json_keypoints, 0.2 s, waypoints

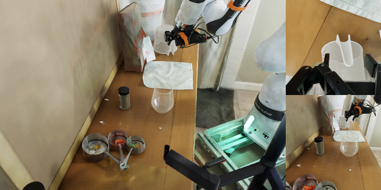R 524 116 98, 54 -10 -84, 18 98 0, 62. Camera -415 715 680, 70 -32 -64, -41 -91 0
{"arm": {"points": [458.9, 127.7, 198.6, 516.7, 75.8, 98.3, 531.2, 156.9, 98.5]}}

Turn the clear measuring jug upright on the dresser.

{"arm": {"points": [475.1, 128.0, 182.8, 534.4, 76.5, 83.1, 548.3, 157.7, 83.5]}}
